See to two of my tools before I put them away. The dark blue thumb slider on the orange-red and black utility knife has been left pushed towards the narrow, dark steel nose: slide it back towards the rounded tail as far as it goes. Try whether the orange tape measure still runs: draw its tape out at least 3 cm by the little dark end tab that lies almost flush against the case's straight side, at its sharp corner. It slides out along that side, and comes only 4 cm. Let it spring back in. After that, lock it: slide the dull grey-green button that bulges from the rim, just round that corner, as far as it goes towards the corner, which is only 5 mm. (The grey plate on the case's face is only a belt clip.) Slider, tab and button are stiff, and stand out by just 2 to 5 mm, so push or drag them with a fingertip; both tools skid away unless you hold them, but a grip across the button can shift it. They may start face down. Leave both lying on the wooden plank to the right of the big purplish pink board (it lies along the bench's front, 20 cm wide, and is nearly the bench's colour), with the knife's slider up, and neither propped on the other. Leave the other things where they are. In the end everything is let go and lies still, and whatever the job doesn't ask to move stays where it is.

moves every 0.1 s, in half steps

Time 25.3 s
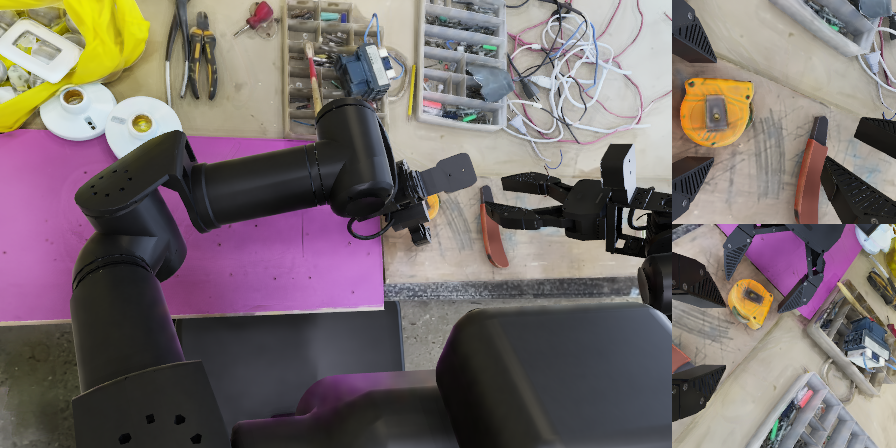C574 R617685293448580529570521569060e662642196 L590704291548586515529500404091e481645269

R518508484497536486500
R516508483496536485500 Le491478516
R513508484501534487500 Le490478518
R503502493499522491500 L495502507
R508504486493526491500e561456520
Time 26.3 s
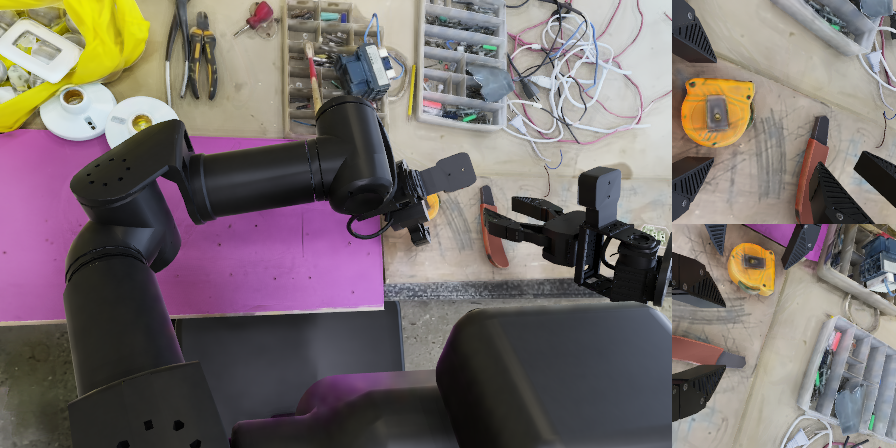C574 R621689288476587543593508536060e663640193 L590705291548587514529500404091e480642271

R529502478492532488500e540448489 Le496486509
R521510476491524490500e528458490
R513512480493518491500
R509510484495516491500
R505508489498510495500
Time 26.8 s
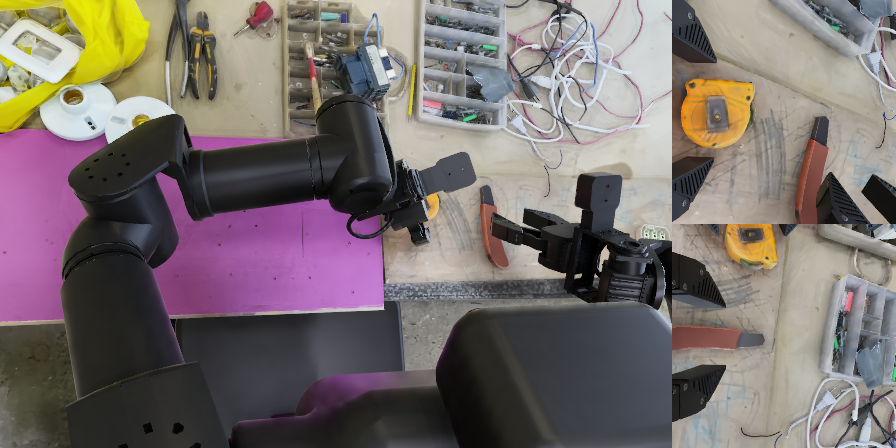C574 R627689285494590542599501514060e668632192 L590704292548587514529500404091e480641272

R501504494
hold
hold
hold
R501524507 L487474494
R502542516 L475454492
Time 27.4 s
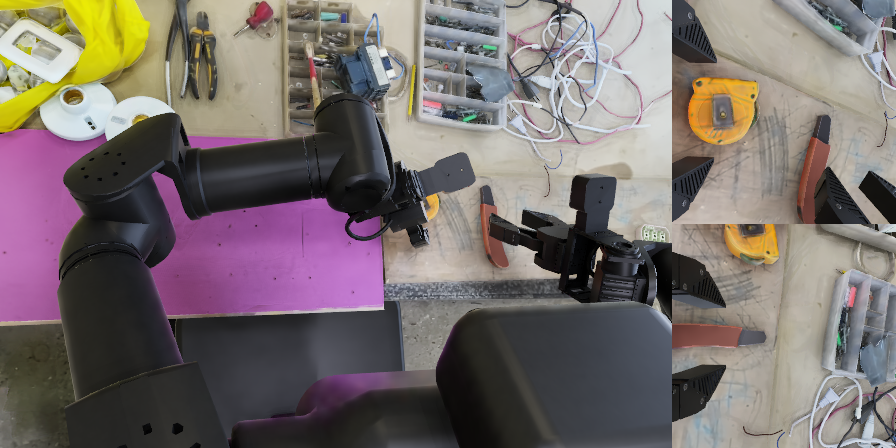C574 R627693285496590542599499512060e668633191 L588702290548587514529499404091e478640273

R497536512 L482456497
R497528512499498502500 L486464498
R497526512e502502510 L485468494
R498526510e505500509 L486468496
R499522508500498500500 L489474495e484476513
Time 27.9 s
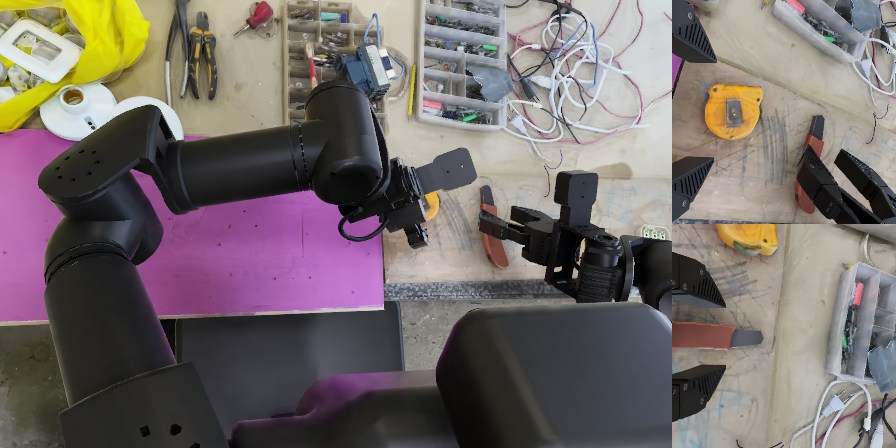C574 R627700288495591542599500513060e667635193 L584694289548587514529499404091e475638273

R499518506 L490478498e483472514
R499512506 L491484501
R499510506 L499492497
R499512508 L501496498
R499512508
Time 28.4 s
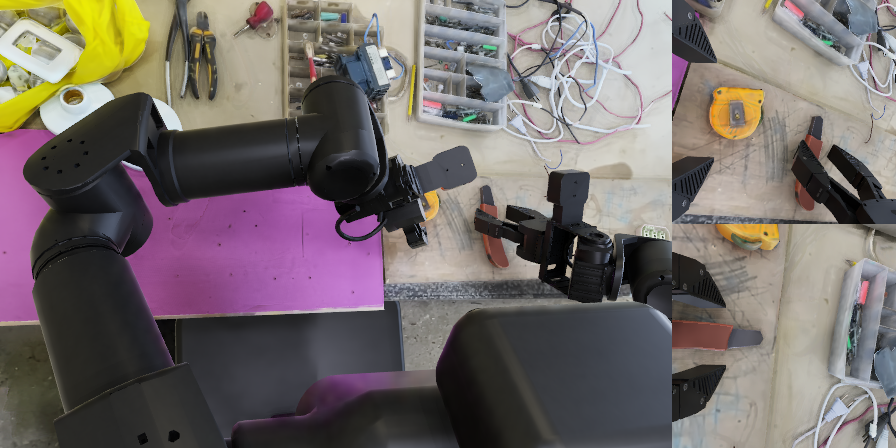C574 R627703289495591542599500513060e666636194 L582691289548587514529500404091e473634275

R499512508 Le495486507
R499506506 Le495486507
R498502504
R499500502500498500460
R499500502500498500460
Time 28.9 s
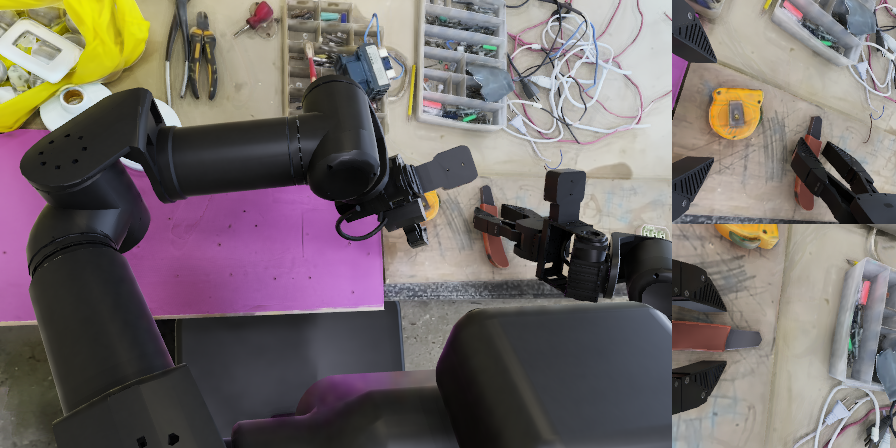C574 R626704289494591542599500514042e666637194 L583691289548587514529500404091e472633276

R501500503500500500460
R501500503500500500467
R501500503500500500470
R502500501500500500470
R500500500500500500470
hold
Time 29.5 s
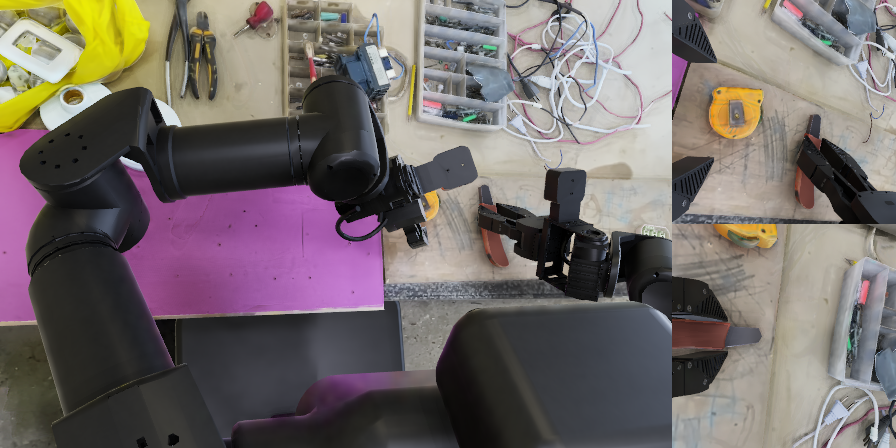C574 R626704290494591542599500514031e667636195 L583691289548587514529500404091e471633275

R500478500 L484492497491490496468
R500456500 L467482495479482493468
R496436509501500503490 L459478500475478492474
R486428512499500508490 L461476500473476491488
R492450514 L473486502483484495500
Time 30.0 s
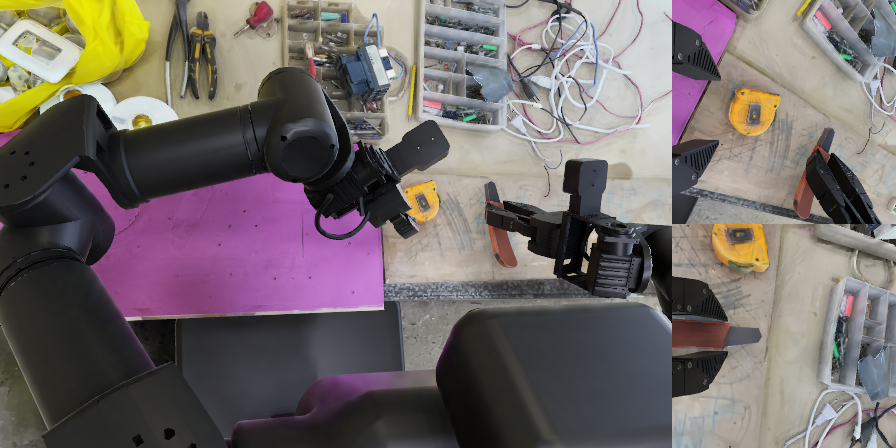C574 R624693289490591540599505514031e670634199 L575687288552585506542480411061e462633271

R478464521498504514490 L472486503483484495500
R453466519493506527490 L465480496476480490500
R468476519496504520490 L467488505485484494500
R466478518496504520490 L472486499483484493500
R446472518492504529490 L470480494479480489500
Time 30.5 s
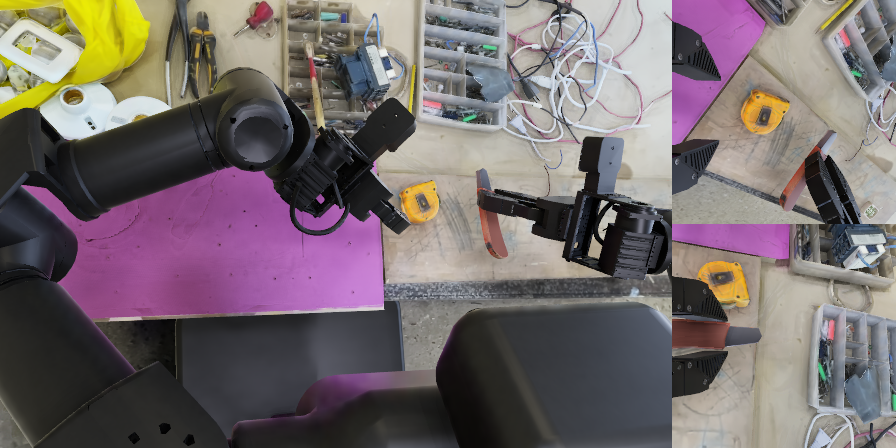C574 R614685293473589536596525510031e673632205 L567682287558582499552462424060e453632265

R460476518494502524490 L468490504486484492500
R459478519494504524490 L471486496485486489500
R443472521493504532490 L467480495478480484500
R458478517497502523490 L470490500485484489500
R460480518497504523490 L470490498486484487500
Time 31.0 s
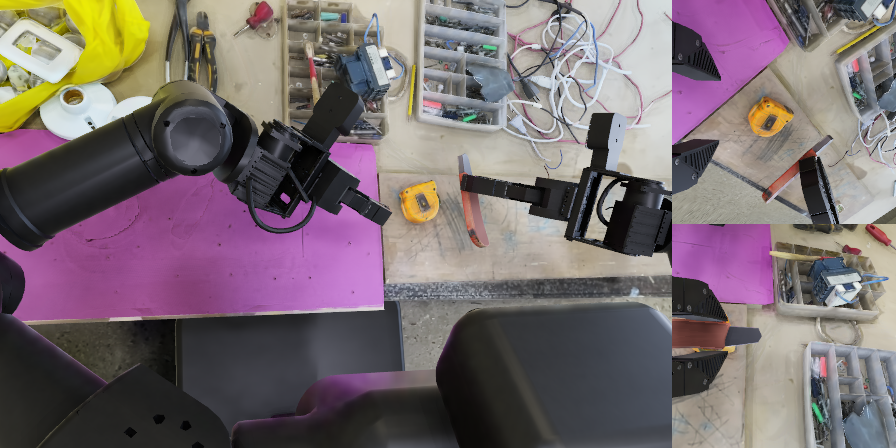C574 R602680297454583532588546506031e673633211 L560678286566575496557446439060e442630255

R441474520495506533490 L467482495482480481500
R456480516496504524490 L468492499488484488500
R456482516496504524490e493510510 L472490494488486488500
R441476520496504535490 L467482495483482479500e461488440
R459484515498502525490 L470494500488484486500e472492453
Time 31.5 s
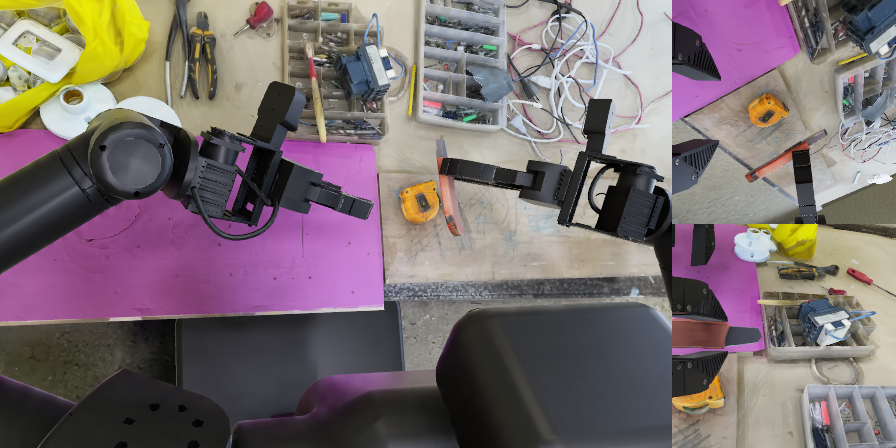C574 R590674301436570531574567501031e671636214 L552674286577564498556430456060e432626243

R458484517498504525490 L471494496488484486500
R441476520497506533490 L465484491485480478500
R455484513498504525490 L468496497490486487500
R454484515500504526490 L470498494491486485500
R440480522500504535490 L465486496491480476500
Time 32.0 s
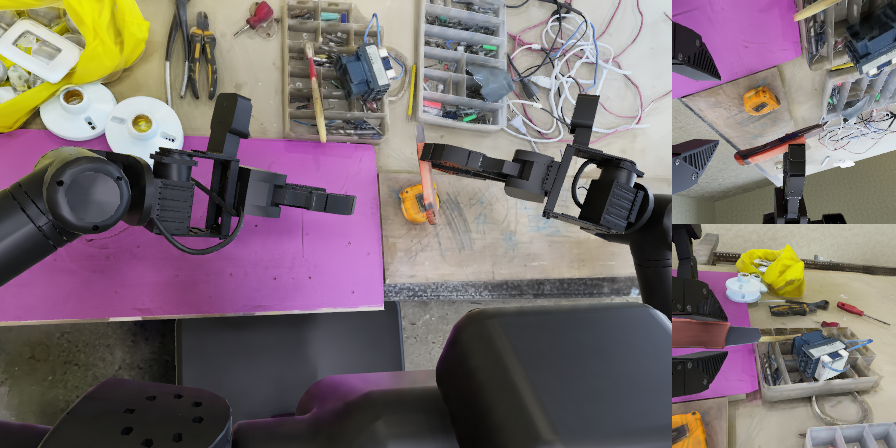C574 R578670305422554532556583498031e665643214 L544670285587549505548417471060e425619231

R457488514498502525490 L467500495493486486500
R456488516500504524490 L472498490492486483500
R441480520501506533490 L465488496491480475500
R456488511500502526490 L468504493493486486500
R458488517500502526490 L472502488494486484500
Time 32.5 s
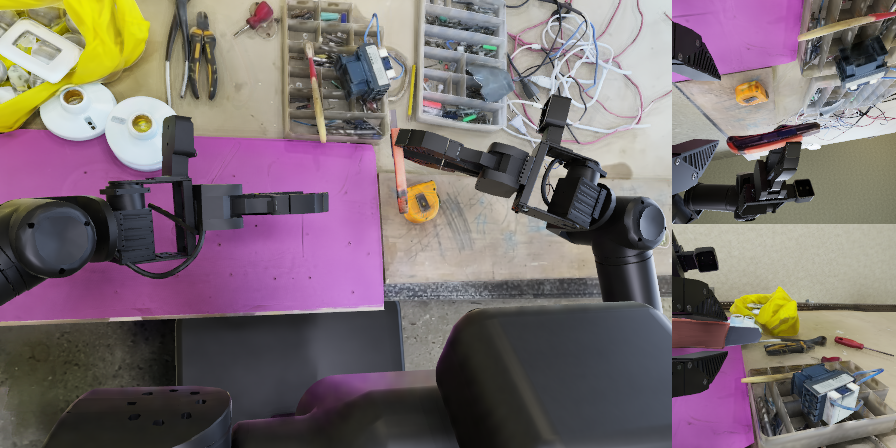C574 R566667309413534534535593497031e655652214 L536668285593534516536409482060e420609223

R442484523503506534490 L464490493496480474500
R426484520504506541490 L453500488494478473500
R428484521503504543490 L455498487495478472500
R441486520502504536490 L455498489497476471500
R452488516502504527490 L451500492497474471500
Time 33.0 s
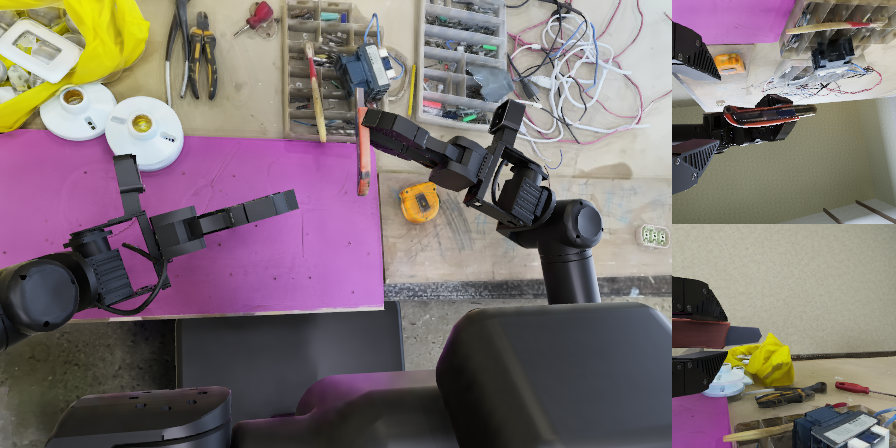C574 R551664315408504539505600500031e641660214 L526663284594507535513402487060e419603219

R473490508500502515490 L468504497498478475500
R489494504 L486504503498482480500
R500496504 L518500514499490487500
R499496502e510496502 L535502519498496495500
R499496502e510496502 L534496521500498496500
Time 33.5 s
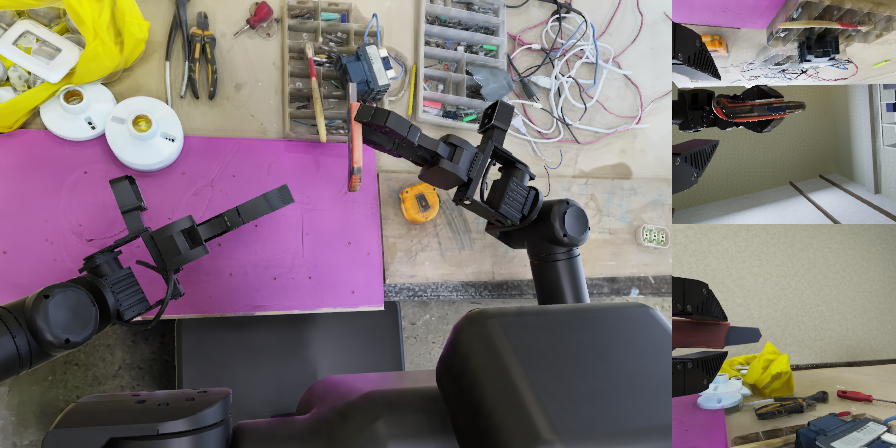C574 R549663315408501539500600499031e639661215 L527664286589496545501401490060e420610218

L529496519
L525498513
L521498511
L518500510
L516498509
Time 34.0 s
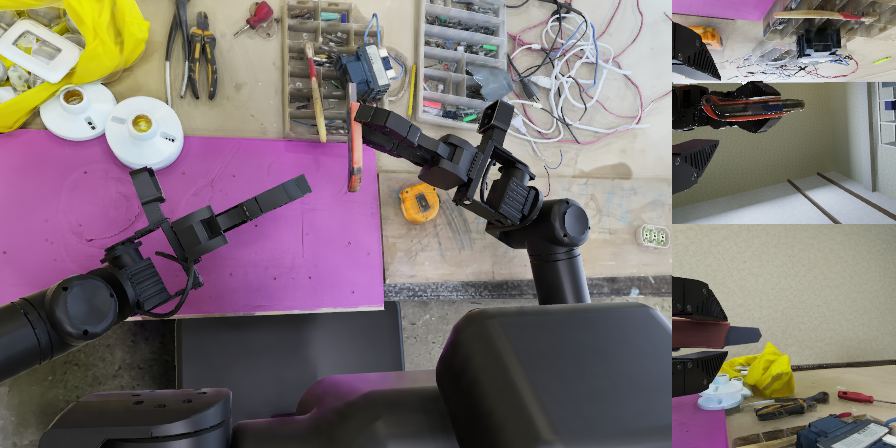C574 R549663315408500539500600499031e639661215 L532663289589495545500401490060e422615219

L513500506
L513500506
L513500506
L512500507
L507500503
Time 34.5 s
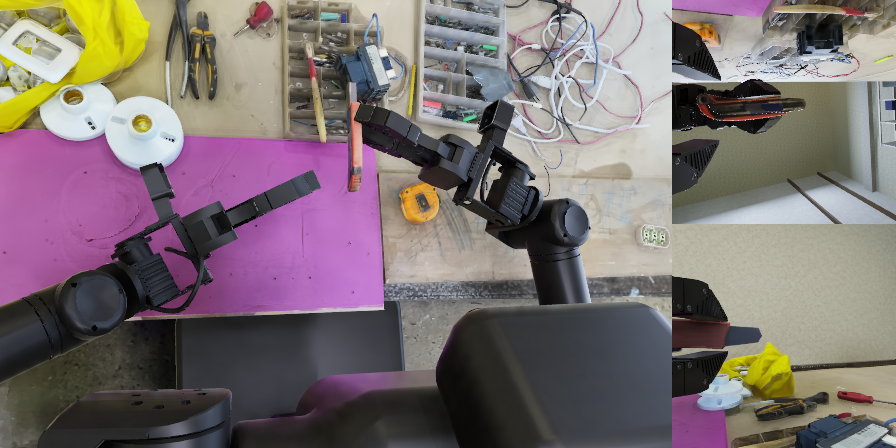C574 R549663315408500539500600499031e640661215 L535663291589495545500401490060e422618219

hold
hold
hold
L523502512502500501500
L539502521504500502500
L531496518
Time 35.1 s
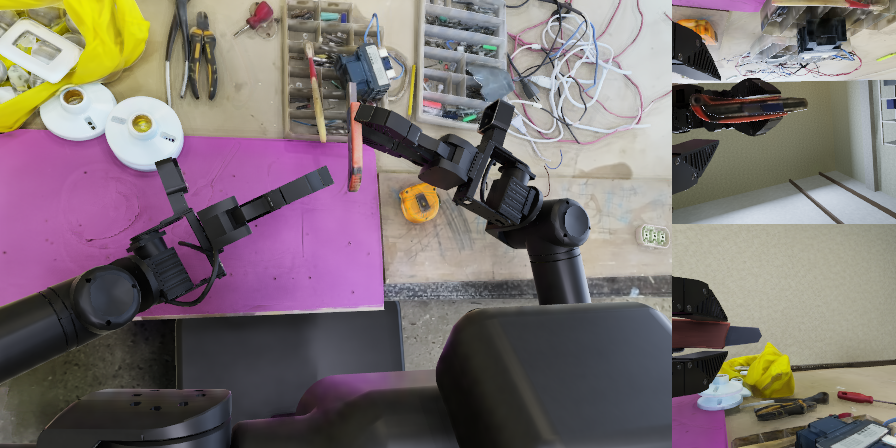C574 R549663315408500539500600499031e640661215 L540663293589495545500401488060e424623220

L523498517
L526500516502500501500
L527496514504500500500
L519498511
L516500509
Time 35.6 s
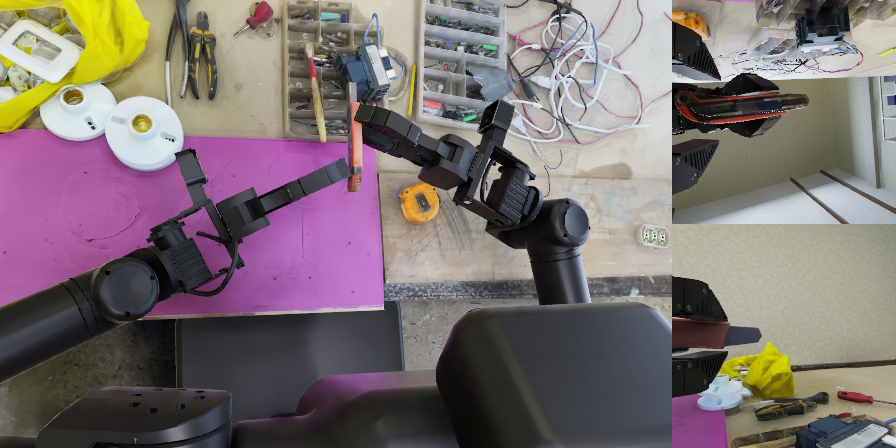C574 R549663315408500539500600499031e640661215 L546662296589494545501401486060e427629222

L509500508
L508500508
L510500507
L512500507
L512500507
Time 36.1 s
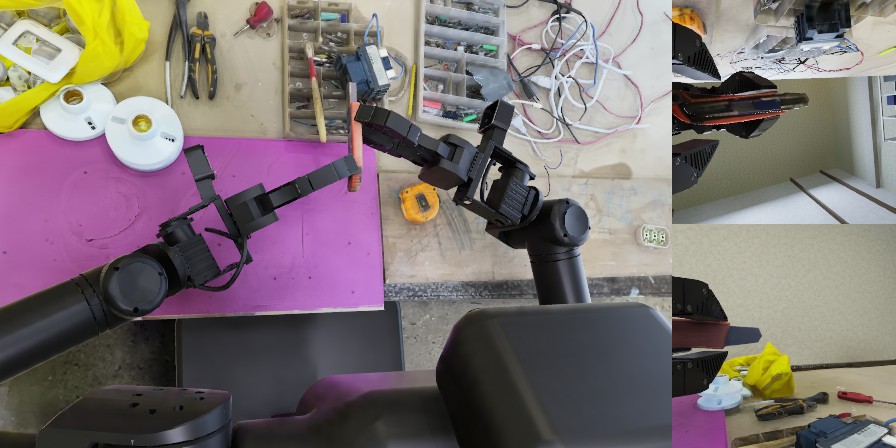C574 R549663315408500539500600499031e640661215 L548662297589494545501401486060e429631223

L507500505
hold
L500502500500500500460
L500502500500500500460
L500500500500500500460
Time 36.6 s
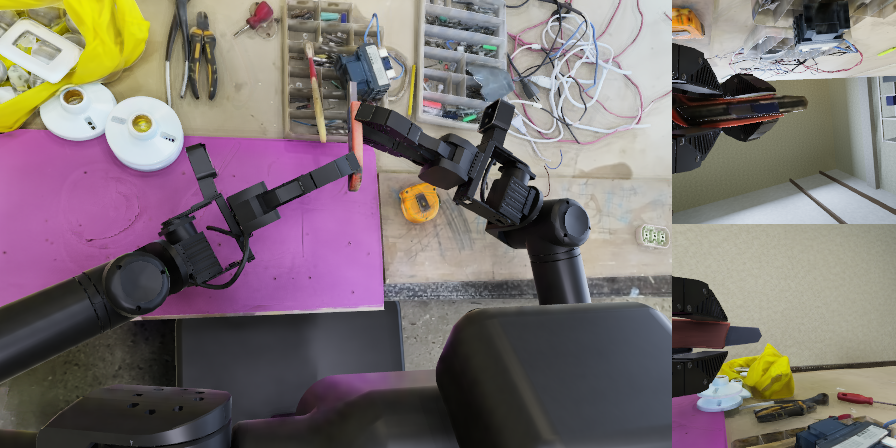C574 R549662315408500540500600499032e640661215 L549663298589495545501401486035e429632223

L503498499501500498465
L503498499501500498465
L503498499500500500465
hold
hold
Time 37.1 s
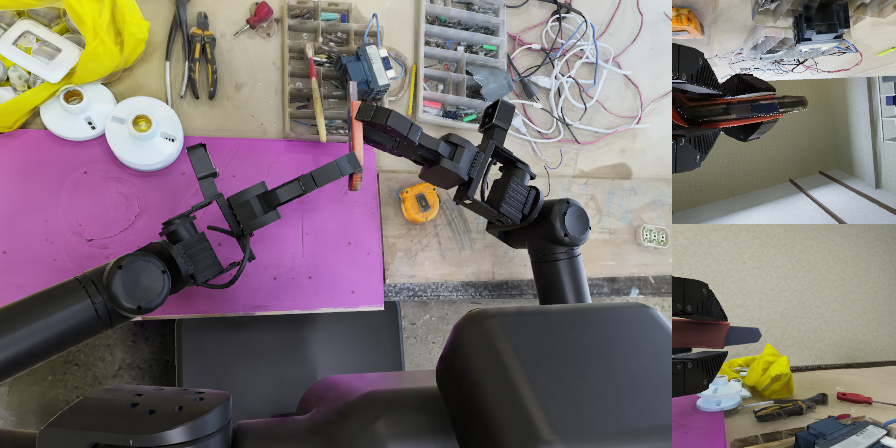C574 R549662316408500540500600499032e640661215 L549663298589495545501401486036e429632223

hold
hold
R499502497501500498527
R499502497501500498527
R524502489500500500524
R551502478500500500511 L497504503
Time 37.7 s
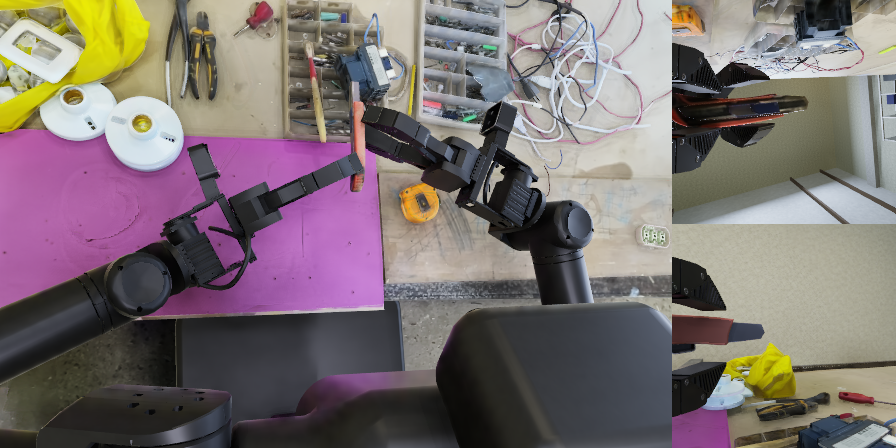C574 R551663314408500539500600500056e642660214 L549662298589494545500401486036e429632223

R569502475501498498460 L491504501
R571502472502496496460 L486504496
R553502484501498494460 L486504496
R544506484501492487471 L495504491499506506490
R543506475504482480482 L501504487499512513490
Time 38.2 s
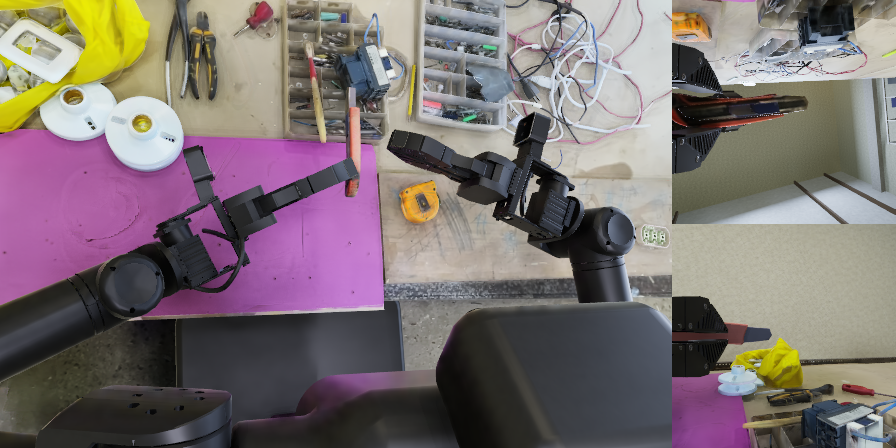C574 R564663307406505533506600501003e653653212 L548663296591497542503401487036e428629223

R551510478505476474494 L513504486499520522490
R547508481506474470500 L524502484500526526490
R544508484506472470500 L530498487501528529490
R540506482506472470500 L530500487501526529490
R542508483510472472500 L530500487503526528490
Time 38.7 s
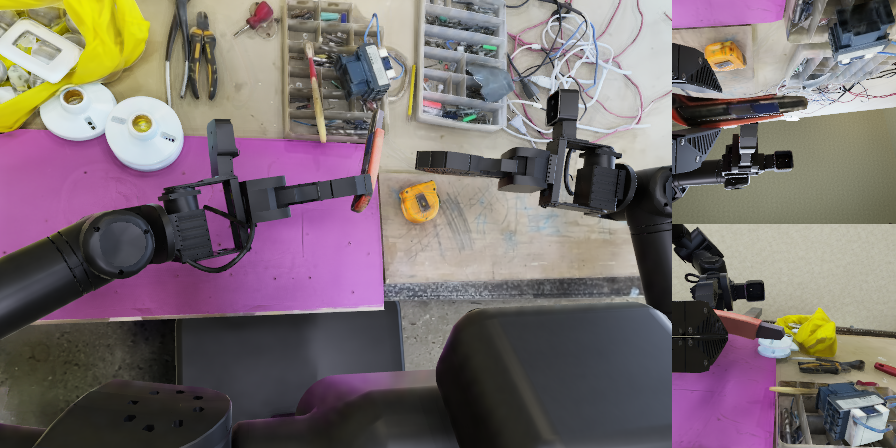C574 R574665301404526512527596508000e666642224 L553666291596519522523404486036e427626228

R543508481512472472500 L530500485504528526490
R542506483513472475500e536442548 L529502488506526527490
R540504482515472476500e534440543 L527506492508526527490
R543508481517472475500 L531506489510528526490
R539506480518472477500 L530508491511526524490
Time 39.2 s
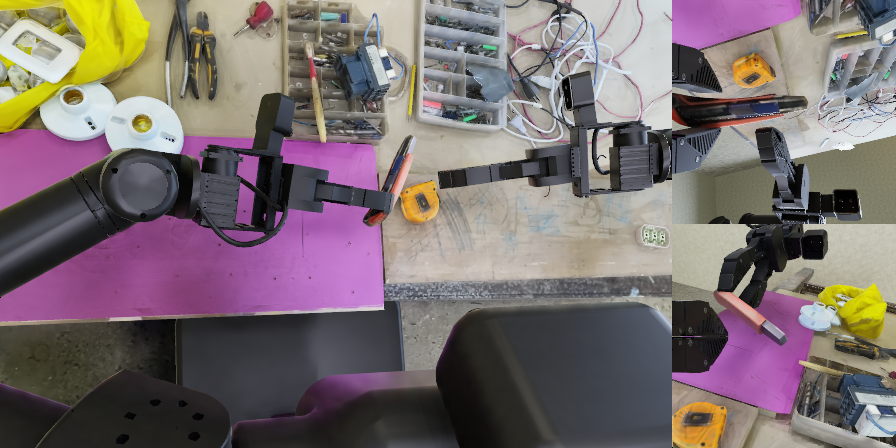C574 R586669294413549490545584530000e673630235 L562669285589545498542414471036e434629242

R536502483521472481500e514466519 L529508488511526524490
R536500483521472481500e518462514 L530512487513526525490
R539506480522472479500 L532512487516528524490e551516563
R538508477523470482500 L530514487517528522490
R537506479525470487500e535434478 L531514489517526521490
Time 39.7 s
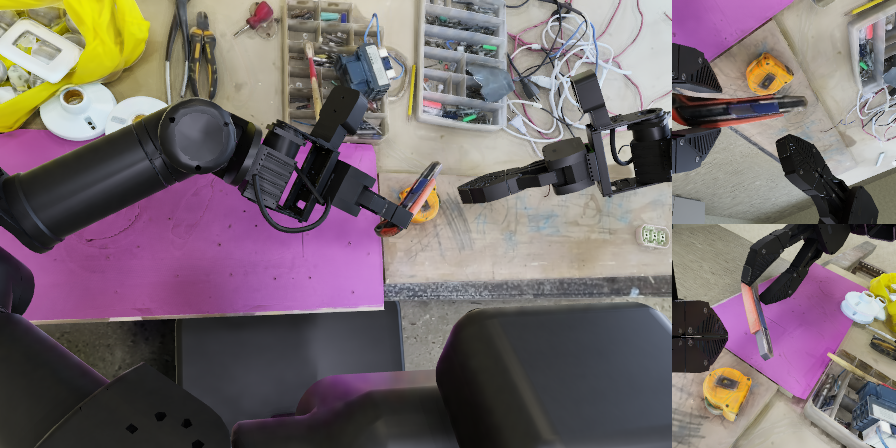C574 R595671289426565482546568557000e676623237 L570673280575564485550430449036e446633258

R537512475525470487500e548402469 L530516487519526521490
R543522466524470484500 L531518483521528518490
R539520465524470489500 L530520485523528517490
R541520465526470490500 L528524486523526518490
R540522463524470491500 L530522485523526517490
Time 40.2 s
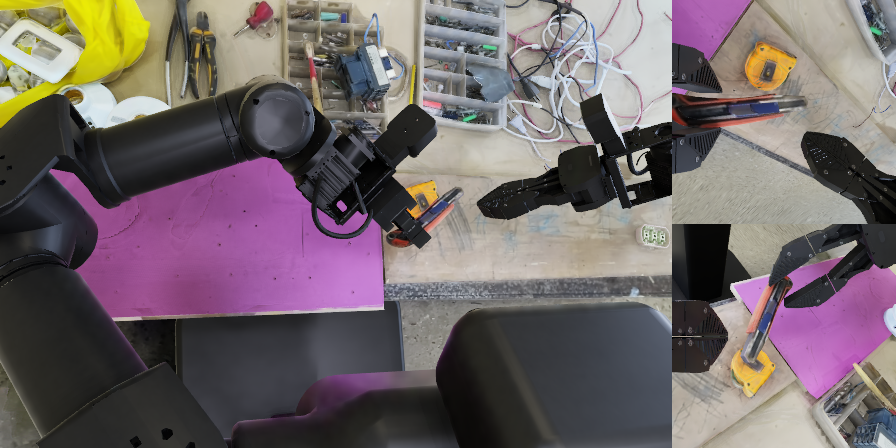C574 R606675284440578482534546582000e684606226 L577678275559579482544450426036e461631271

R533520464523472497500 L530526487526528516490
R531518468524474500500 L529526484525528513490
R534520467526474500500 L529526484526526511490
R536520467525472502500 L529528484527526509490
R536522467524472504500 L531528483528528506490
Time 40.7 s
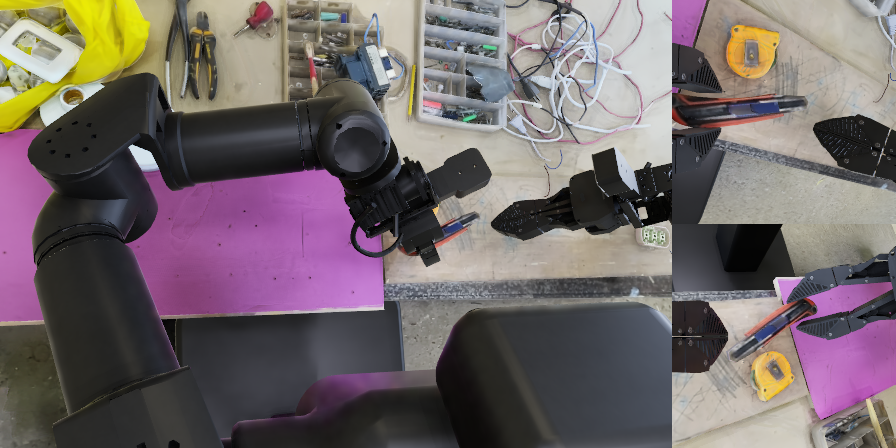C574 R615680278444582487510523597000e682613206 L585685272547588490528475407036e476630278

R539522471524474504500 L531528483529528504490
R539524471524476506500 L531528479526528505490
R535524474524476506500 L531528474526528505490
R517530477518482503500 L524536480523524503490
R498534480512486503500 L518544484516518503490e525490508
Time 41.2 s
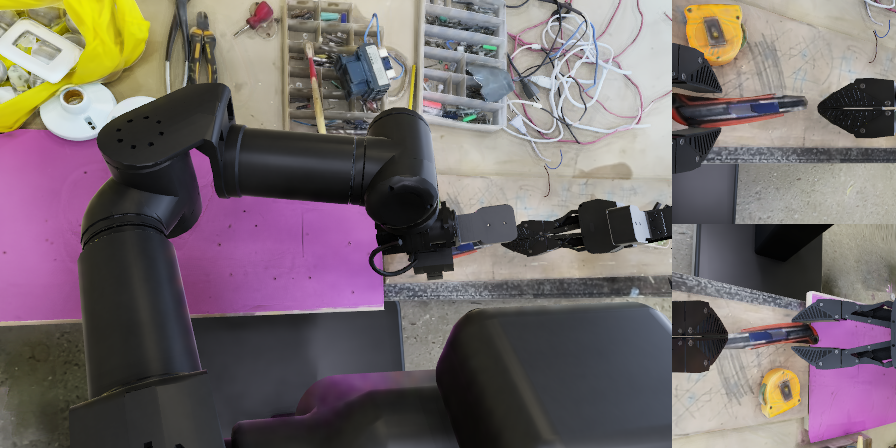C574 R622686272444582492489502599000e678616193 L592694268543590501506498400036e487631280

R478536486507492503500 L507548490508508501490e509494504
R472532490 L500542496
R471526492 L496536498
R476518496 L498526499
R481512498 L499516502
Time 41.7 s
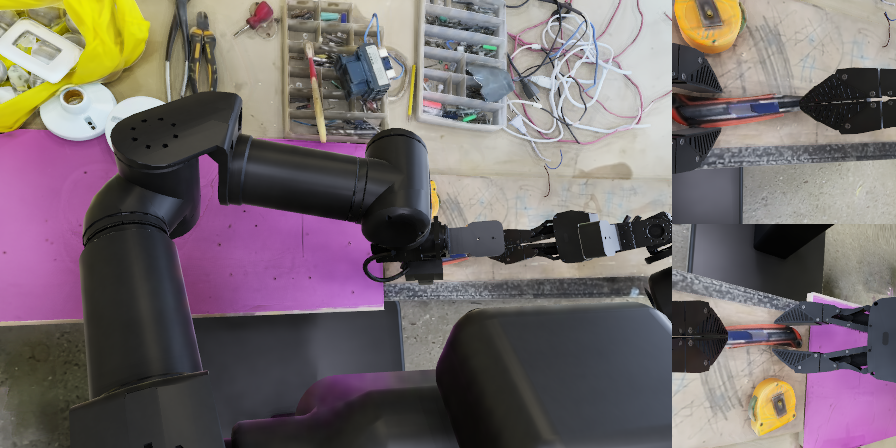C574 R616693269443582492487501599000e677617193 L593702266543590502503501400036e487632280

R483510499 L499510502
R485508500 L499506502
R487506501 L499506502
R488506502 L500506504
R488506502 L499506502
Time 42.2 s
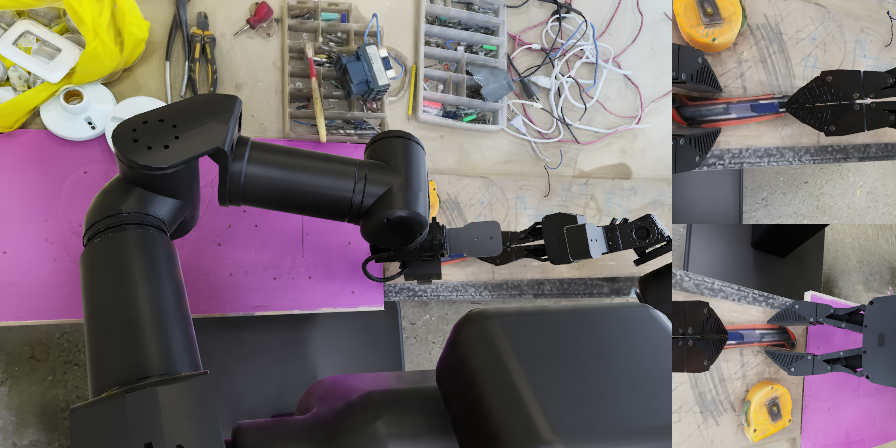C574 R613696269443582492487501599000e677617194 L593703266543590502503501400036e487632280

R488506502 L499506502
R490504502 L499504502
R495500502 L498502504
L498502504
L498502504
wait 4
R495504502
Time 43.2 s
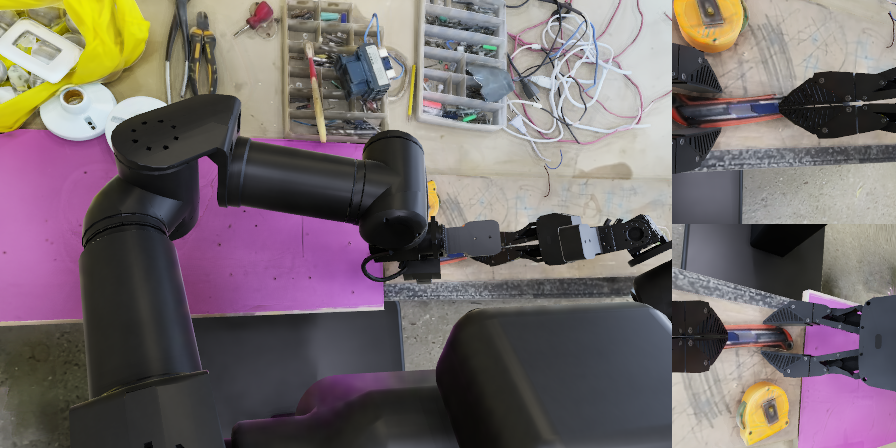C574 R611697269443582492487500599000e678617195 L593704267543590502504501400035e487632279

R486510498
R485512496
R487512494
R488514497
R490516498
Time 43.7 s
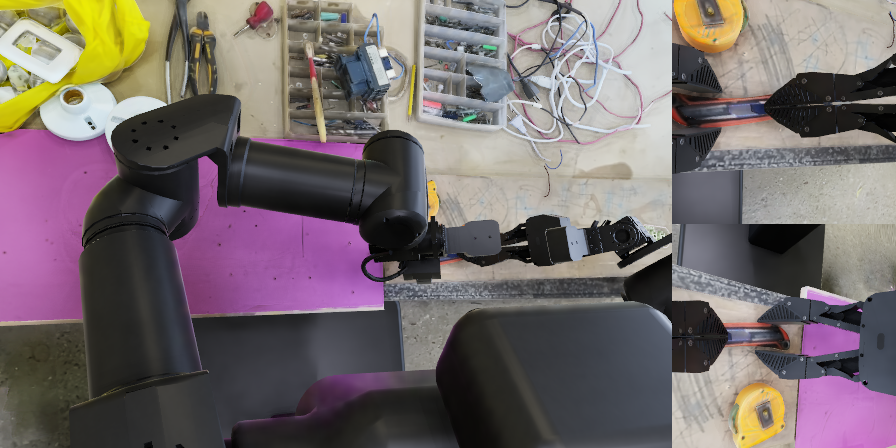C574 R608699269443582492487500599000e678618196 L593704267543590502504501400035e487632279

R491514496
R493514497
R495512496
R493512495
R491510496
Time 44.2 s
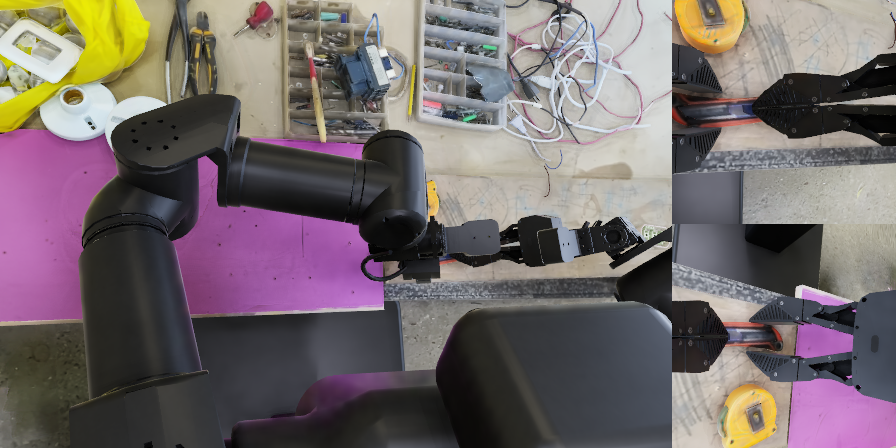C574 R605700269442581492486499599000e678618198 L593704267543590502504501400035e487632279

R491510496
R493508495
R499508497
R499506497
R495504496
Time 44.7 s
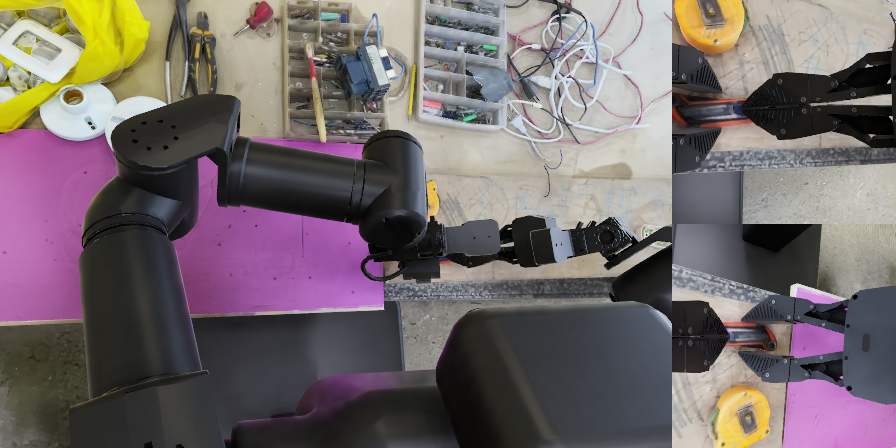C574 R602700268442581492486500599000e678619199 L593704267543590502504501400035e487632279

R493500495
R489500495
R492500494
R495502496
R497506497
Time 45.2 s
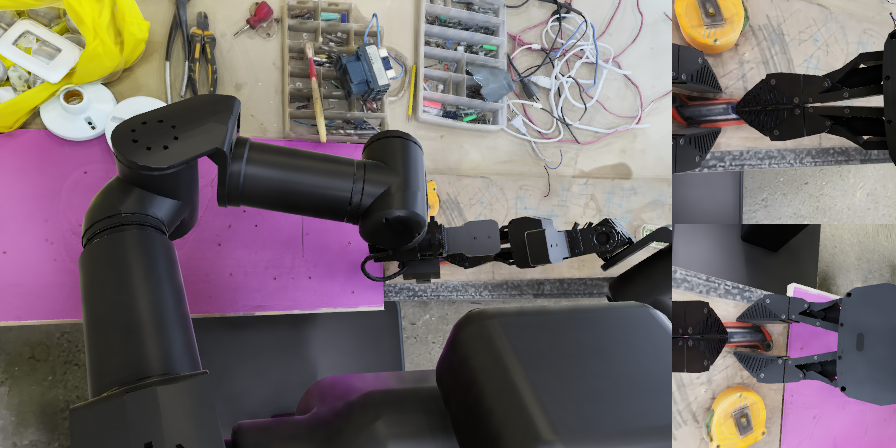C574 R601700268443582492487500599000e679619199 L593704267543590502504501400035e487632279

R494508498
R500500500
R500500500
hold
R497502497
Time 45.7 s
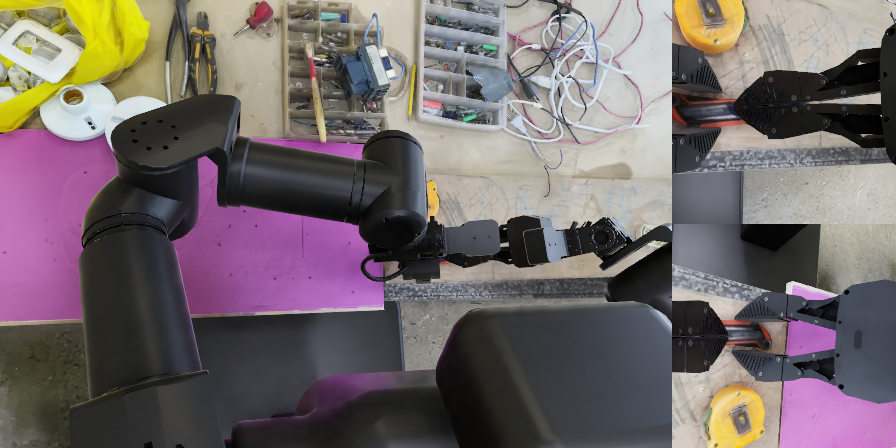C574 R600700268443582493487500599000e679619199 L593704267543590502504501400035e487632279

R499502497
hold
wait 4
R515480500500500500540
R530460502500500500540
R541442507502500501540
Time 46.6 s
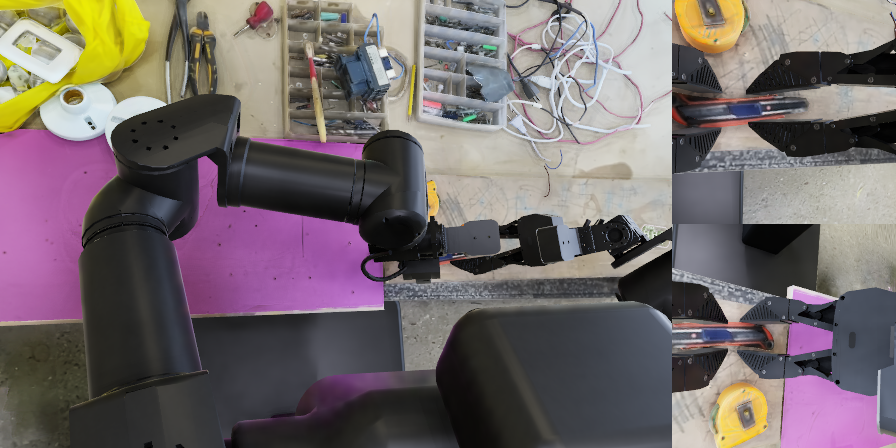C574 R604695268443582492486500599031e678618197 L593704267543590502504501400035e487632279

R545436506502500501530
R528460506502500501518
R510486502503500499510
R502498496
hold
